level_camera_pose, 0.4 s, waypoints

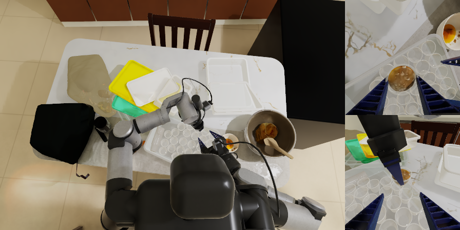R 167 1071 256, -49 32 81, 86 0 51, 70. L 128 1086 316, 31 95 3, 61 -17 -78, 52. Camera 1204, 0 95 32, 100 0 0
R542768314451532581586500551070 L532771329531595503561483422052

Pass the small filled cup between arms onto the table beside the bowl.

R534772327451531581585500552066 L532771329531595503561483422051
